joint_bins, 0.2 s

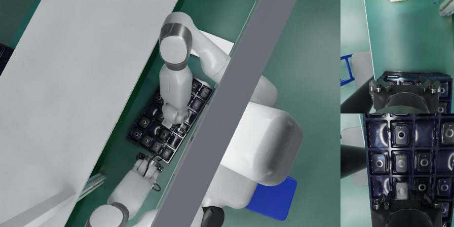R joints 55 84 -116 129 120 -35 19, 218 -98 111, -5 -13 -99, 99 -11 -3, 39. L joints 110 69 -41 -137 106 -23 0, 236 181 150, 0 -1 -100, 99 -12 1, 89. Camera 208 25 1480, 3 -6 -100, -90 -43 0

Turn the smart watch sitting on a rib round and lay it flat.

125 129 127 126 128 130 129 81 128 128 128 128 128 128 128 255
